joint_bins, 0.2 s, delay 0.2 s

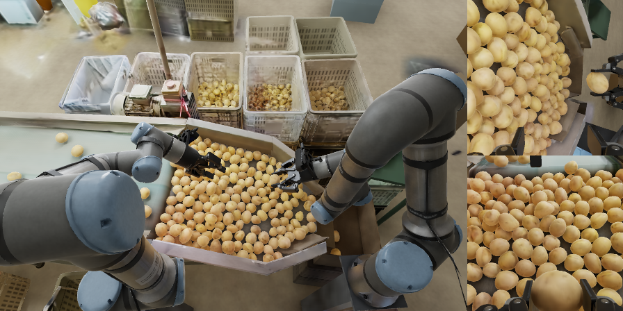R joints -59 -123 -146 41 129 -34, 366 -125 42, 11 80 -58, 99 -16 -3, 49. L joints -86 -93 -132 -57 46 16, 375 88 106, -11 -71 -70, -9 -69 72, 66. Camera -123 36 950, 56 -1 -83, -6 -100 -3

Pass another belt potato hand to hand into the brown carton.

103 146 134 67 119 90 26 150 137 130 118 149 138 175
